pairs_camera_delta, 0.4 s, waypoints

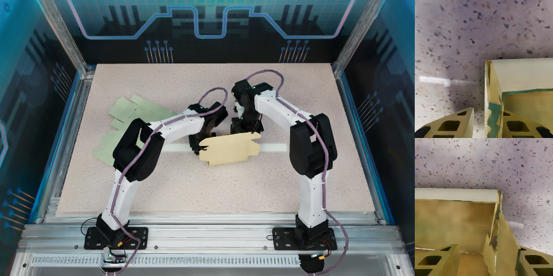R 129 -1 1021, -10 53 84, 98 -9 18, 38. L -8 53 1045, 5 49 87, 99 -16 3, 17. Camera 946, 0 -50 -86

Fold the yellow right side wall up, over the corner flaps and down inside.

R: position x=+12 y=+10 z=-3 rotation rx=-2.1 ry=+3.9 rz=-2.1 grip=-1 | L: position x=+6 y=-21 z=-11 rotation rx=+6.0 ry=+17.4 rz=-11.0 grip=-1
